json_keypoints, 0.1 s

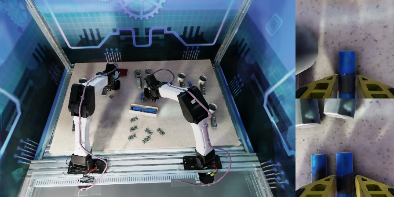R 435 -27 17, 40 28 -87, 3 -96 -29, 24. L 521 199 13, 41 -6 -91, -14 -99 0, 23. Camera -147 -8 901, 54 -2 -84, -3 -100 0
{"right": {"points": [387.4, -60.8, 121.8, 434.7, -5.9, 23.6, 436.0, -48.3, 10.6]}, "left": {"points": [472.2, 206.2, 122.3, 518.2, 177.6, 13.1, 524.5, 220.4, 13.1]}}

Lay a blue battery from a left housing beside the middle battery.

{"right": {"points": [383.8, -66.4, 160.4, 427.0, -12.8, 59.6, 428.3, -55.3, 47.3]}, "left": {"points": [470.0, 206.4, 125.5, 515.6, 185.5, 15.5, 519.9, 214.4, 15.7]}}
